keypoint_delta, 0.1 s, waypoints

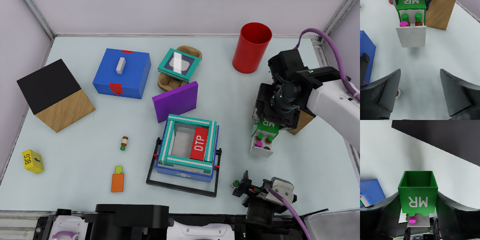R 251 596 293, 10 95 30, 95 -1 -30, 60. L 215 631 136, 32 18 93, 94 -1 -33, 76. Camera 707, -1 89 45, 100 1 0

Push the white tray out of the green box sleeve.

R500500500539500487461500512 L496488517500501502489500500
